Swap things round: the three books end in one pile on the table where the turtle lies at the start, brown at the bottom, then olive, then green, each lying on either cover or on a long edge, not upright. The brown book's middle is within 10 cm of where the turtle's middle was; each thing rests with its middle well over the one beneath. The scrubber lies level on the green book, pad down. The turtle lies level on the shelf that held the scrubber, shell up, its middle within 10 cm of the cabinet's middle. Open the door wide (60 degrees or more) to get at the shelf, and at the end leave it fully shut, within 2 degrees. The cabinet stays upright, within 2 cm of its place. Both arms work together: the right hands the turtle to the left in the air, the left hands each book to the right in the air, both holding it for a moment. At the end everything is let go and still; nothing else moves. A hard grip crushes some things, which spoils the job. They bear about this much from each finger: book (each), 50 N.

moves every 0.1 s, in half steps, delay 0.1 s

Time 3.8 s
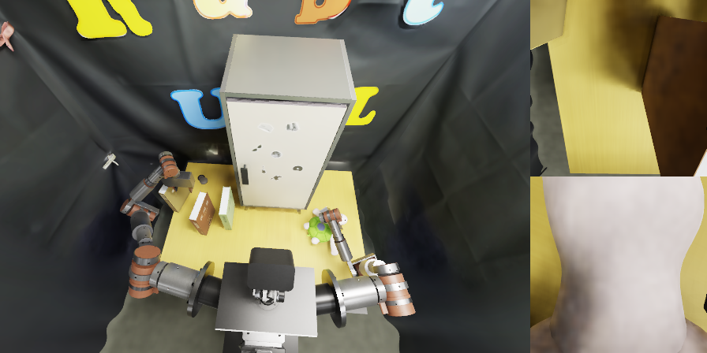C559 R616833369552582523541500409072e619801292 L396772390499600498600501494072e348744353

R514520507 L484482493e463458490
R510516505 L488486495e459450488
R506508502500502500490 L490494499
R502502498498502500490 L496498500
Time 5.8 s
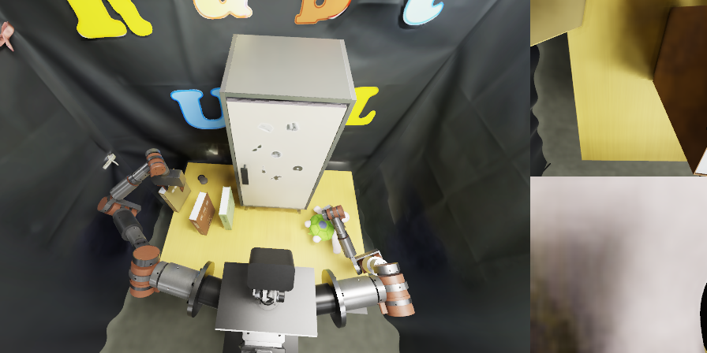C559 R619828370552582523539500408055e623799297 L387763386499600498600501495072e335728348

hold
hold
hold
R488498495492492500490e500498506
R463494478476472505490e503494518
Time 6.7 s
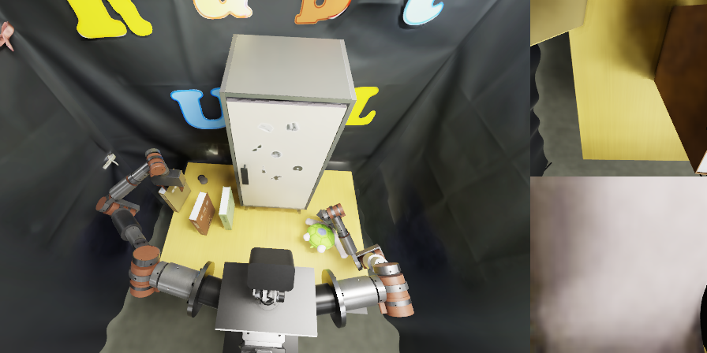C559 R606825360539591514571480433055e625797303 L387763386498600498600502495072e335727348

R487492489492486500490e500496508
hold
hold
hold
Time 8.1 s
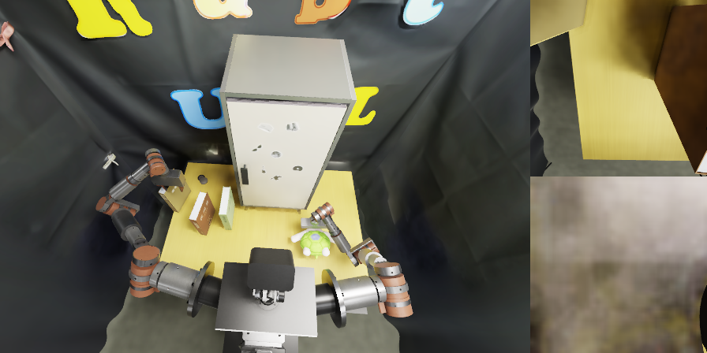C559 R575828359515597516599485501055e618795307 L387763386498600498600502495072e335727348

R350510473491420519490e459492515
R347504461493420520490e461492512
R349498451495420522490e459492513
R352492441497418524490e461490512
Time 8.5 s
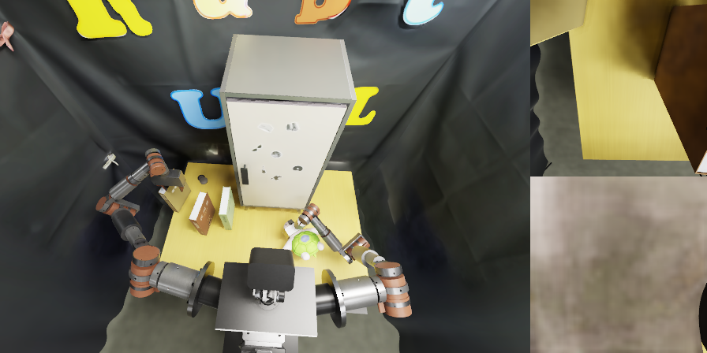C559 R538830351487599511576503565055e608794311 L387763386498600498600502495072e335727348

R357488429499420524490e461488512
R361484420503422524490e459488513
R375482418503428524490e461488510
R385478417504432526490e463486510
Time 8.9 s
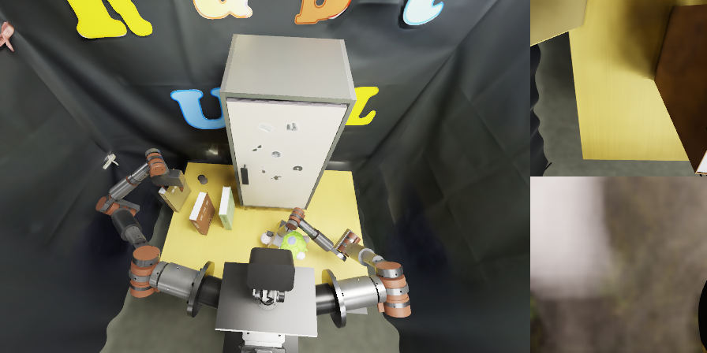C559 R508827334466594497524511596055e600791313 L387763386498600498600502495072e335727348

R399476418505436524490e465486510
R413476421505444522490e467486510
R423478425505450522490e470486508
R438480432505458520490e474488508
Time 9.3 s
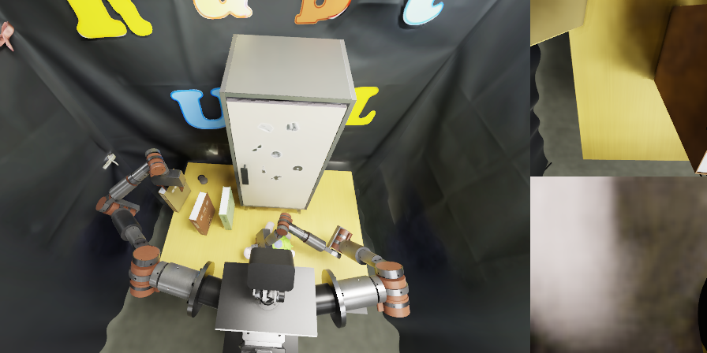C559 R488822316453587483478507597055e593788315 L387763386498600498600502495072e335727348

R450482441505466518490e478490505
R463486454505472514490e482492505
R474490468502480508490e484492503
R485494483500490504490e490496503
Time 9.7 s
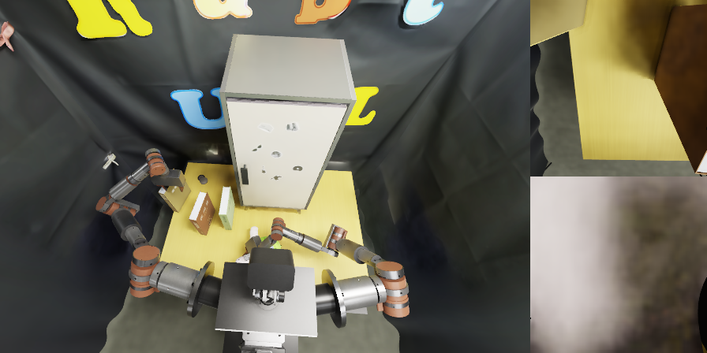C559 R479819306449582475457501590055e589787316 L387763386498600498600502495072e335727348

R494498494e498498500
hold
hold
hold
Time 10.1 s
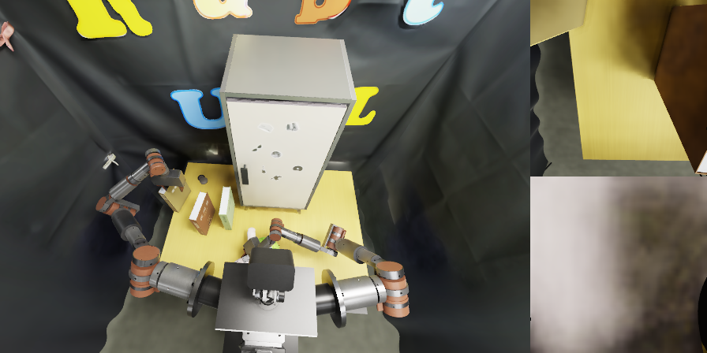C559 R479819305449582474456501590055e588786316 L387763386498600498600502495072e334727347

hold
L496502498e498500496
L488504497500494498500e489500489
L474508496498486498500e481500479
L459510492498480498500e472498468
L449510487498474498500e463494458
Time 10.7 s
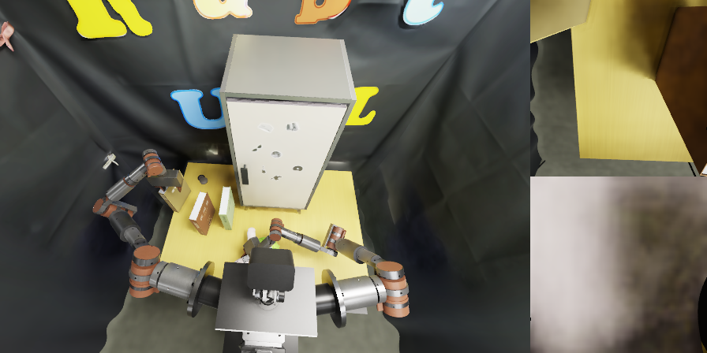C559 R479819305449582474456501590055e588786316 L382764385500600498600500503072e330726343

L439508486498470500500e459488450
L429504484500466502500e454478443
L423498483502464504500e454468437
L421490485502464506500e458456438
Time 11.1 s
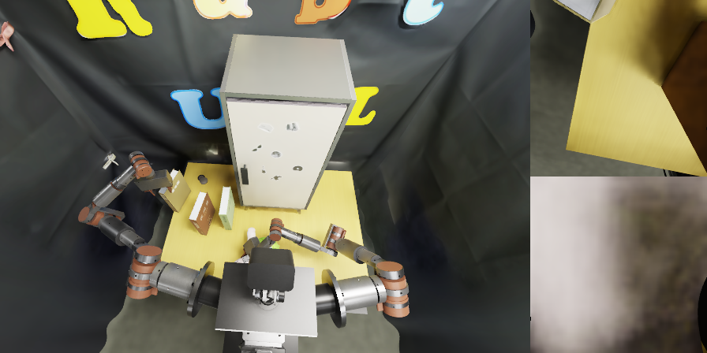C559 R479819305449582474456501590055e588786316 L368764382500600498596500528072e321721332

L421478487507462510500e462442440
L429468488509466513500e471430446
L440456498509470515500e481416455
L456448507511474515500e494408468
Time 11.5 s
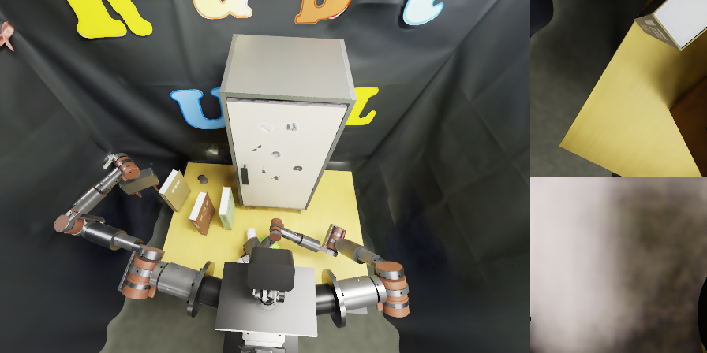C559 R479819305449582474456501590055e588786316 L354758381492600504585505552072e316707321

L477444513513480517500e507404480
L503440522515488519500e522400497
L534446532515496517500e537404518
L562456536513502515500e550408535
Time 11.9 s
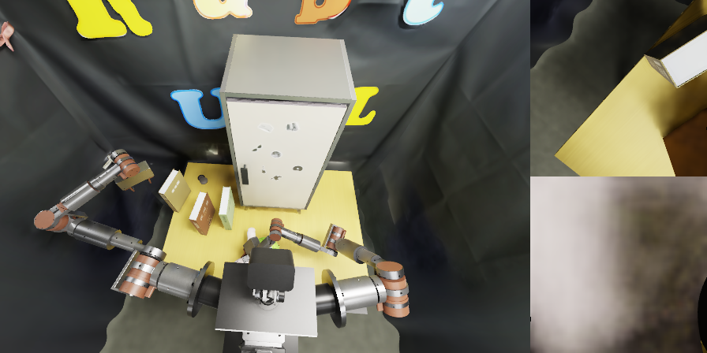C559 R479819305449582474456501590055e588786316 L353747385481597512579508561072e318690319

L590474535509508513500e563422552
L618494531507516512500e576434567
L644512521504520506500e585450577
L663536504498524500500e591470587
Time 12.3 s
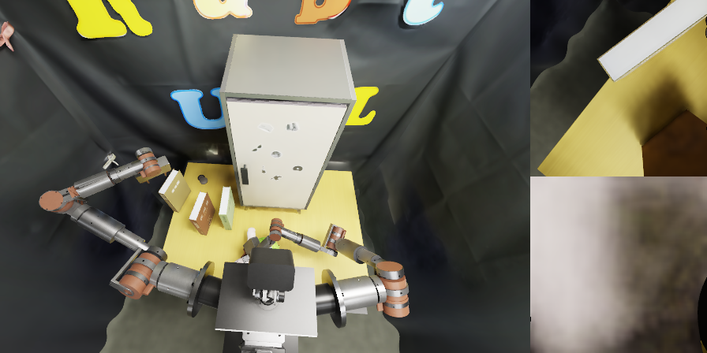C559 R479819305449582474456501590055e588786316 L379743393475594522583509555072e335674333

L669554486492528496500e594490588
L678564465488530493500e600506588
L675574441483528489500e597522584
L664576422481526487500e591538577
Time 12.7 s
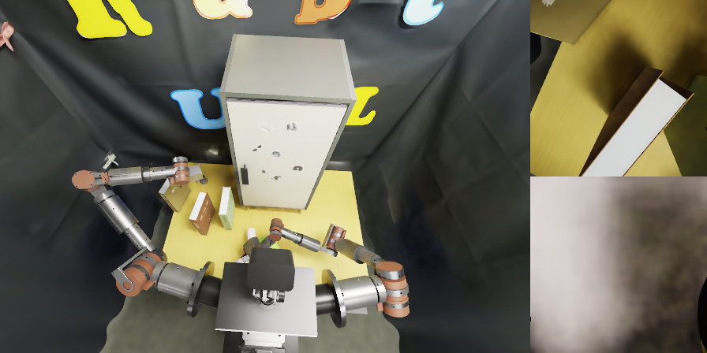C559 R479819305449582474456501590055e588786316 L417756386485597518593507536072e354674350

L651572407477524485500e586548569
L636564395475522485500e580554559
L618556391475520485500e575558549
L598542396477516485500e560554538
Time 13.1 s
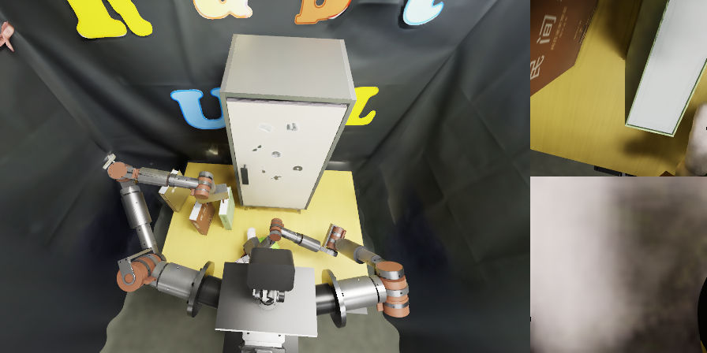C559 R479819305449582474456501590055e588786316 L444768367497600505598502521072e370682362

L580532405479514489500e554550531
L559522422481510491500e543542521
L542514441486506493500e529532514
L524506466492504496500e516518507
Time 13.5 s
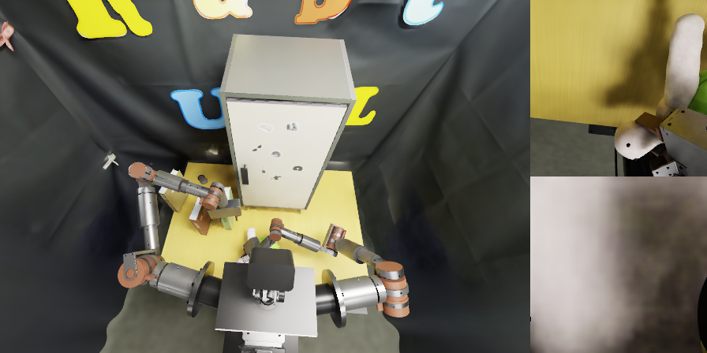C559 R479819305449582474456501590055e588786316 L460774347506599489599496512072e380692368

L509502487e506506504
hold
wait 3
L514518505e518512505
L553566515502502504500e567542518
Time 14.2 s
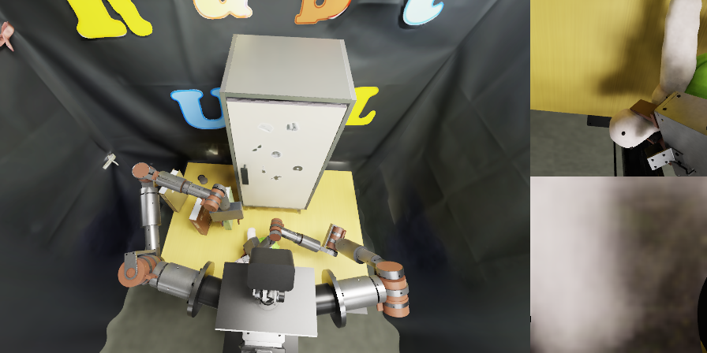C559 R479819305449582474456501590055e588786316 L463776346506599487599495511072e387697370

L591624514502506508500e622580523
L606654502502510508500e641604511
L597650484504512508500e632606498
L563602478502510506500e590574491
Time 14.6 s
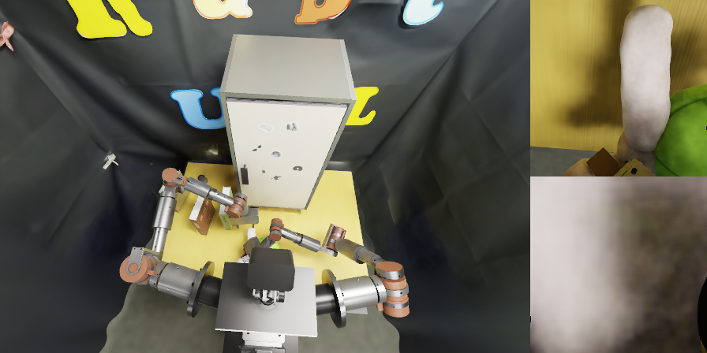C559 R479819305449582474456501590055e588786316 L483804348501600491600500505072e406710372

L521542485e532530494
L504508496
hold
hold
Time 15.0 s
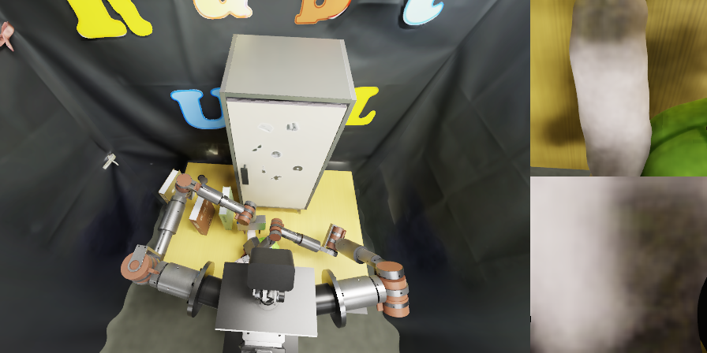C559 R479819305449582474456501590055e588786316 L487810345500600490600500503072e415718371

hold
L500512500500500500490
L500522498502498500490
L498526496500498500494
L498522498
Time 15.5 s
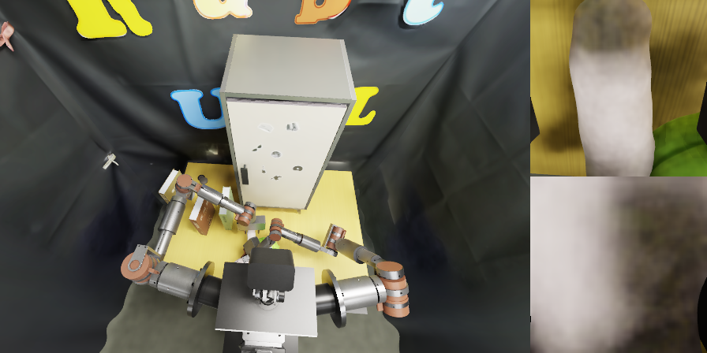C559 R479819305449582474456501590055e588786316 L487813346500600491600501504063e415719371

L498520498
L498518498
L498514500
L498514500
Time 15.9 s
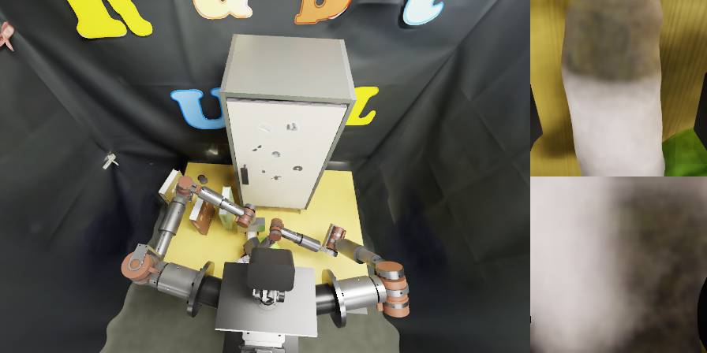C559 R479819305449582474456501590055e588786316 L486817345500600491600501504062e415722371

L500514498
L500514498
L498512500
L498510498502498502500
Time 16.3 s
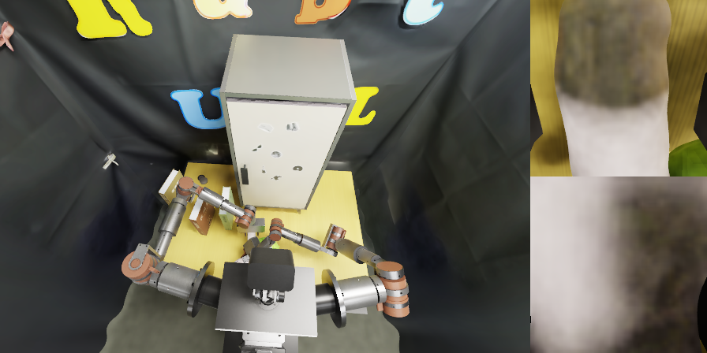C559 R479819305449582474456501590055e588786316 L486819345500600491600501504062e415723370

L500510498
L500508498
L498508500
L500506500
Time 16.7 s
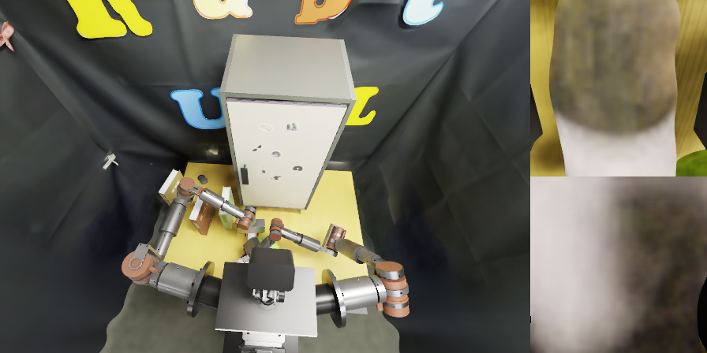C559 R479819305449582474456501590055e588786316 L486821345499600492600501505062e416725370

L500506500
L498506500
L500504500
L500504500
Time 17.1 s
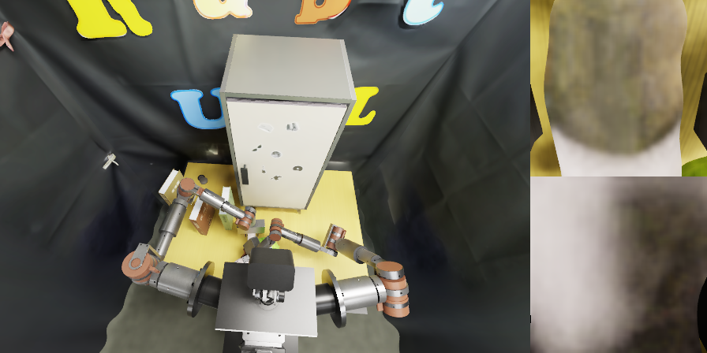C559 R479819305449582474456501590055e588786316 L486823345499600492600501505062e416725370

L500506500
L500506498
L498504498
L498504500
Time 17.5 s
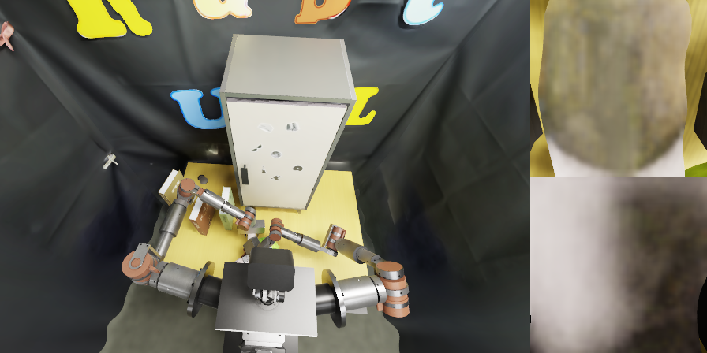C559 R479819305449582474456501590055e588786316 L486824345499600492600501505062e416726370

L500506500
L500506500
L500504500
L500504500
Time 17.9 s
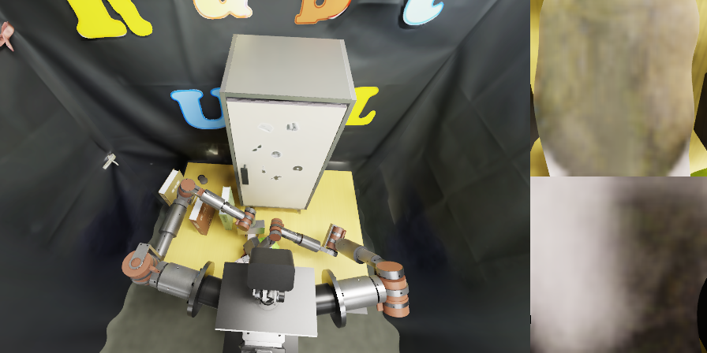C559 R479819305449582474456501590055e588786316 L486825345499600492600501505062e416727370

L500502500500500500490
L500500500500500500490
L500500500500500500481
L500500500500500500481
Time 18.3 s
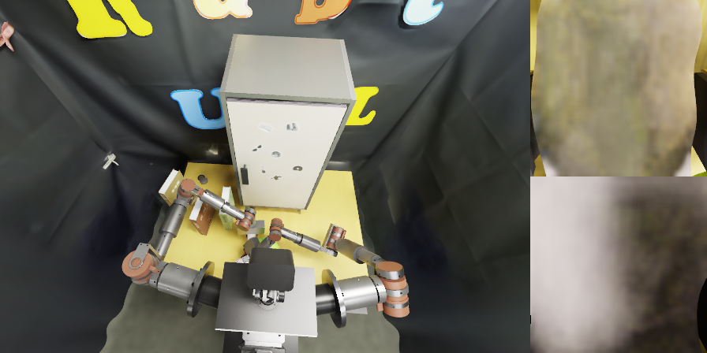C559 R479819305449582474455501589055e588786316 L486825345499600492600501505044e416727370

L500500500500500500481
L500500500500500500481
L498500500500500500481
L500500500500500500490
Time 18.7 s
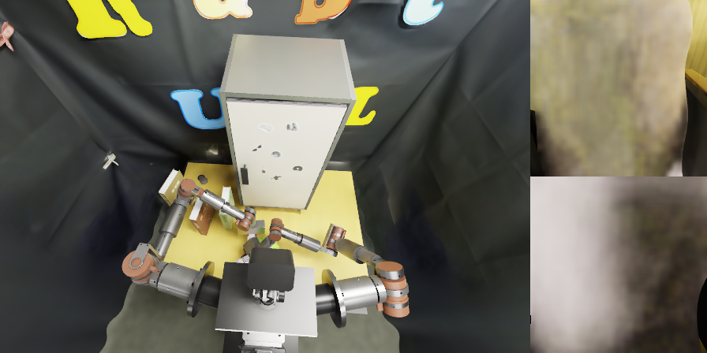C559 R479819305449582474455501589055e588786316 L486825345500600492600501505038e416727370

L500500500500500500490
L500500500500500500490
hold
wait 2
R500500500500500500518
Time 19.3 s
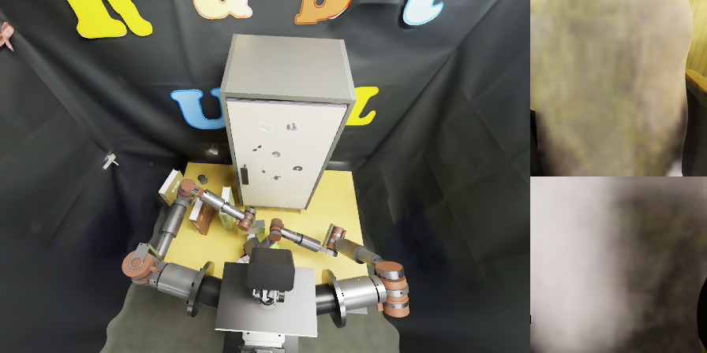C559 R479819305449582474456501590055e588786316 L486825345500600492600501505038e416727370

R500500500500500500518
R500500500500500500506
hold
hold
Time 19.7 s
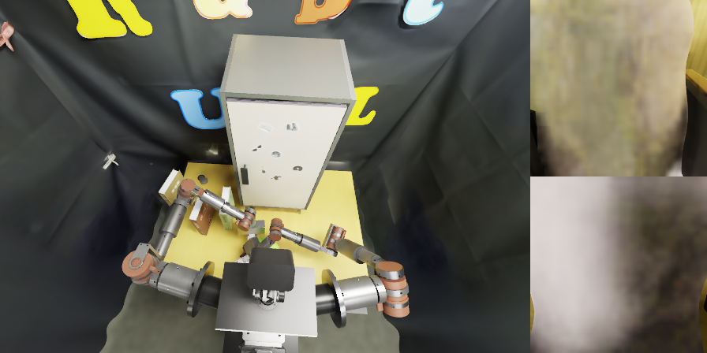C559 R479819305449582474456501590072e588786316 L486825345500600492600501505038e416727370

hold
L500512500
L500524500
L500530498
L502528498
L500528498498502500490
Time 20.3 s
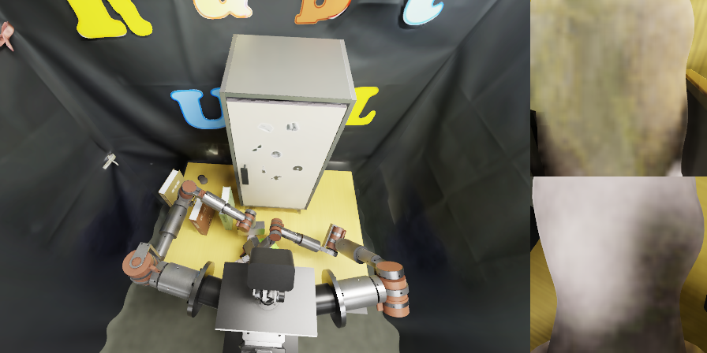C559 R479819305449582474456501590072e588786316 L486830345499600492600501505038e417730369

L500528498
Re505494512 L500516500
Re505492514 L500516500
L502524500
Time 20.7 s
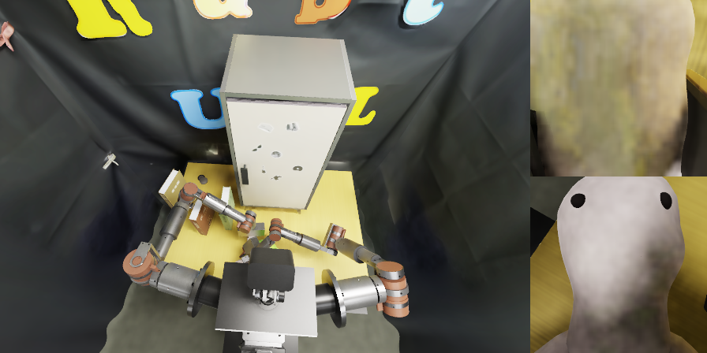C559 R478818305449582474455501589072e588786317 L486835345499600491600501504038e417733368

L500528498
L500528498
L500530498500502498490
L502528498
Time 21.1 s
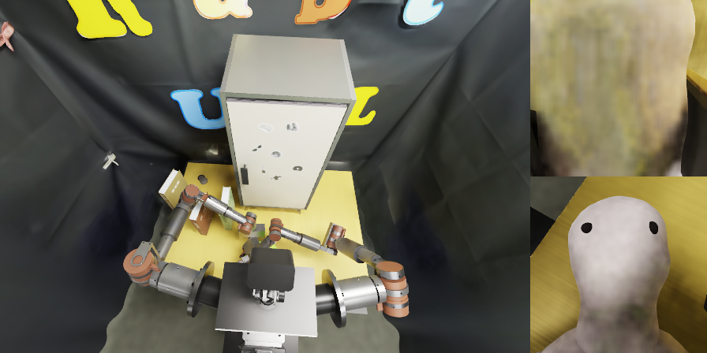C559 R478818305449582474455501589072e588785318 L487841344500600491600500504038e418736367

L500516498
Re505494512 L498506500500500500519
Re505494510 L500502500500500500519
L500500500500500502506
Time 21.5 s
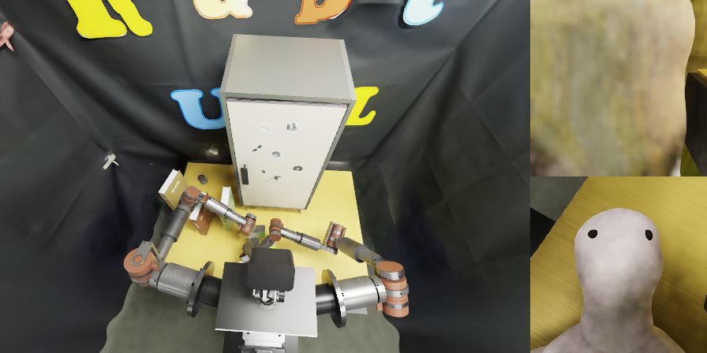C559 R478818305449582474455501590072e588785319 L487843344501600491600499503056e418738367

hold
hold
hold
L500490500500500500517
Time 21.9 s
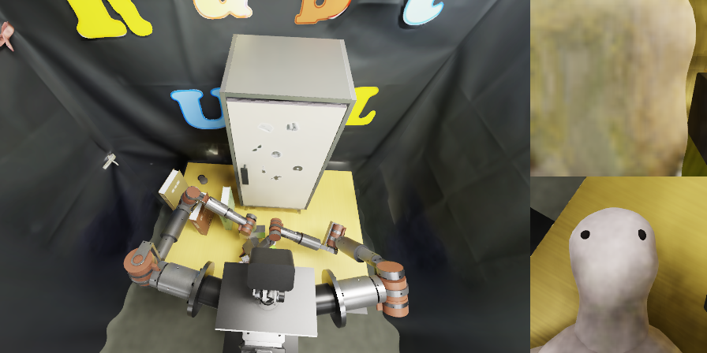C559 R478818305449582474456501590072e588784319 L487843344500600491600500503056e418738367

L500480502500500500517
L500478504
L500478504
L500480502
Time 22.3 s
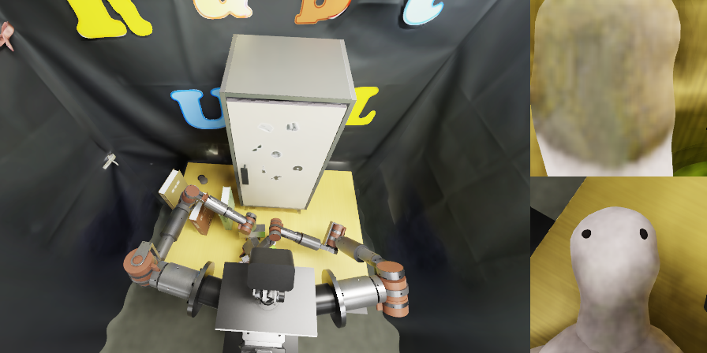C559 R478818305449582474455501590072e588784319 L487839345500600491600500503072e418736367

L500484502
L500488502
R500488500e503490516 L500482502
R500478500e499486520 L500474502
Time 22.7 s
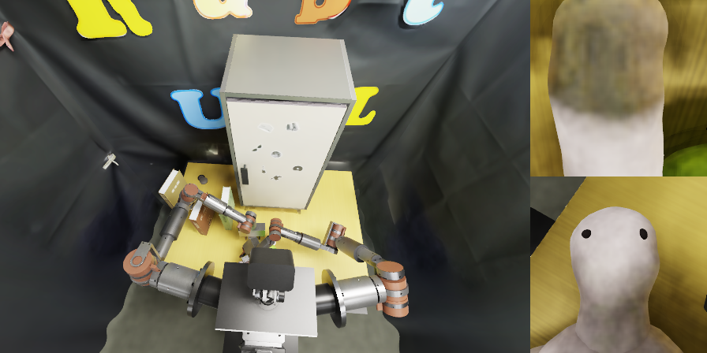C559 R478818305449582474456501590072e588784319 L487836345500600491600500503072e417734368

R500474502 L500472504
R500474500 L500472504
R500478500 L502476502
R500490500 L502488502
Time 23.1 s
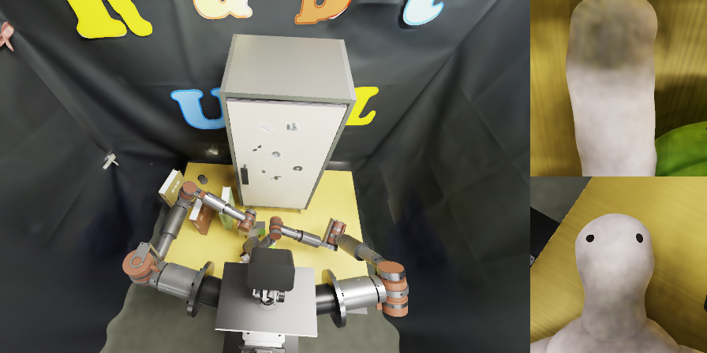C559 R479813305449582474456501590072e588782322 L487830346500600491600500503072e417731369

hold
hold
hold
L494472506500502500500e490484505
L479396519500512500500e465442514
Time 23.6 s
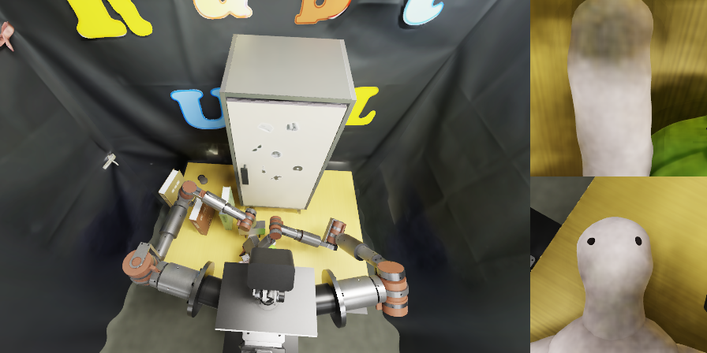C559 R479813305449582474456501590072e588782323 L487828346500600491600500503072e414725370

L458310529500528500500e437396520
L435260520504540500500e421370513
L416256505508548498500e412366501
L418298497512544497500e423388491
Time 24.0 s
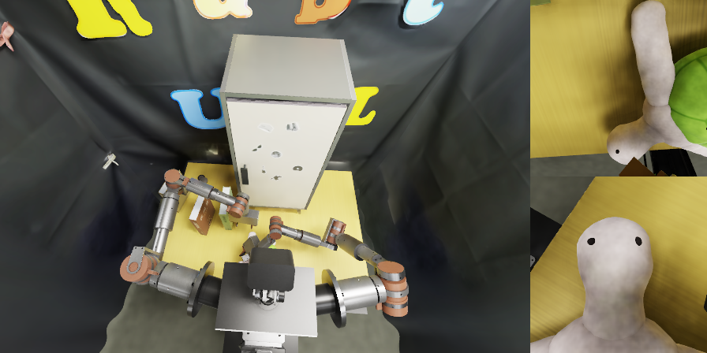C559 R479813305449582474456501590072e588782323 L472782349497600493596501473072e402707372

L440374494510530499500e449430489
L478452497504512500500e482472495
L498492500
hold
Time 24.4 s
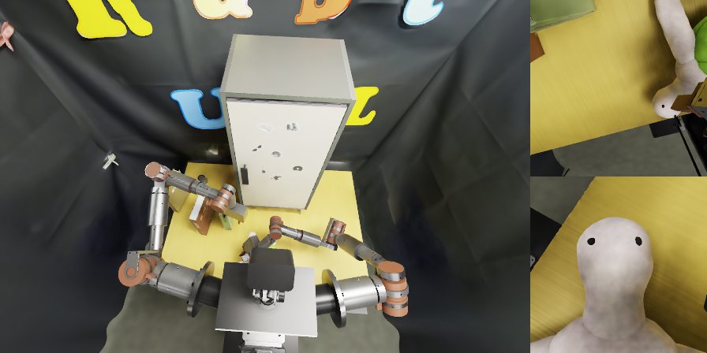C559 R479813305449582474456501590072e588782323 L464766348496600498592503461072e392696371

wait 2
L491498517498498500500e484516503
L459498557492496496500e442564504
L406508596486490495500e389614495
L346526610478482499500e360638475
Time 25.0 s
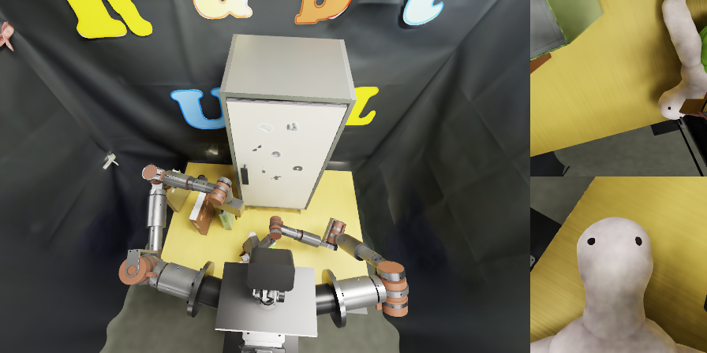C559 R479813305449582474456501590072e588782323 L454766360497600492593500463072e381707369

L299544594472478506500e355634449
L301546558475476510500e376602439
L357534521482484507500e419562451
L444516503492494502500e467522478
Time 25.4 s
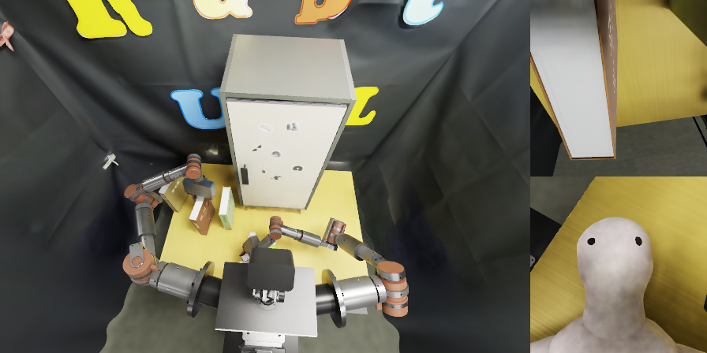C559 R479813305449582474456501590072e588782323 L416774374493597475597500476072e359728362

L490504501
hold
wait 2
L500512496500500500495
L500524494500500500495
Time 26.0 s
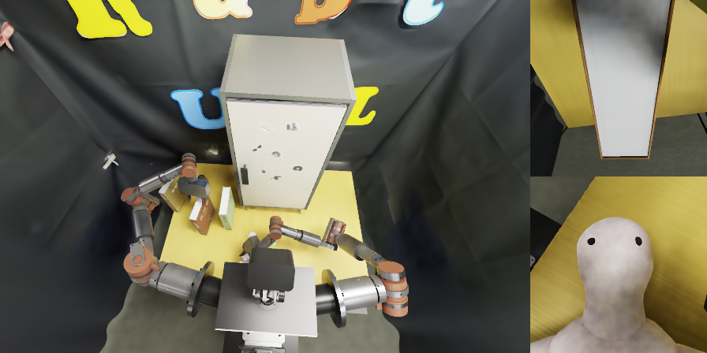C559 R479813305449582474456501590072e588782323 L415775374494596474597500477070e355731359

L500526494500498500491
L500528492500498500491
L500522494500500500494
L500524494
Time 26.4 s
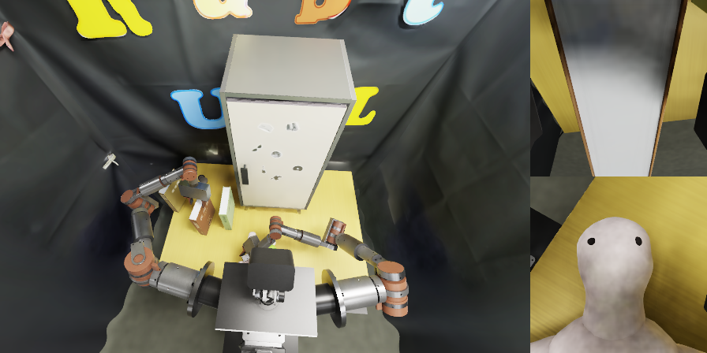C559 R479813305449582474456501590072e588782323 L415781372494597475597500477060e354733358

L500526492
L500524492
L500522494
L500520494500498500500
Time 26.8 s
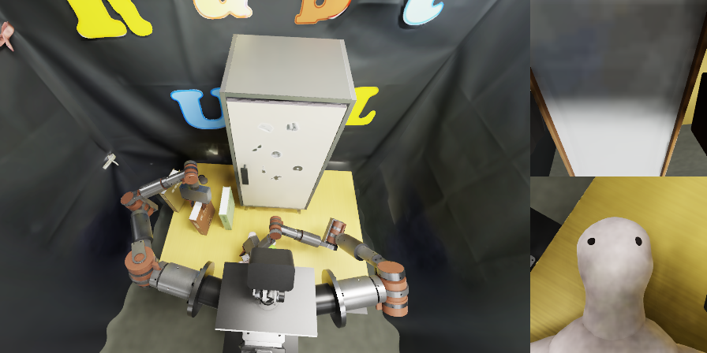C559 R479813305449582474456501590072e588782323 L415786371494597475597500477060e353735357

L498516496
L498508498500498500495
L500502500498500500495
L500500500500500500491
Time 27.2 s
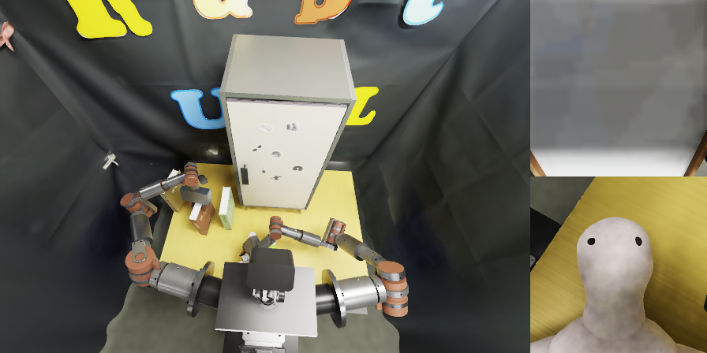C559 R479813305449582474456501590072e588782323 L415788371494597474598500478056e353737356

L500500500500500500491
L500500500500500500491
L500500500500500500491
L500500500500500500491
